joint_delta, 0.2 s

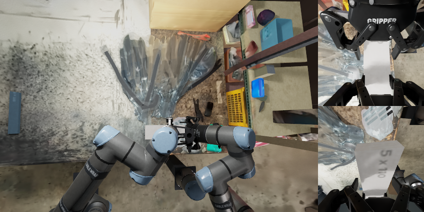R joints -67 -72 -98 -86 117 116, 379 -200 421, 0 50 -87, -100 0 0, 88. L joints -125 -100 -68 -93 77 54, 380 -150 423, 0 -27 -96, -100 0 0, 59. Camera 450 22 1197, 7 -15 -99, -1 -99 15

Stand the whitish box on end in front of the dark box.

R500500500499500500460 L500500500500500500460
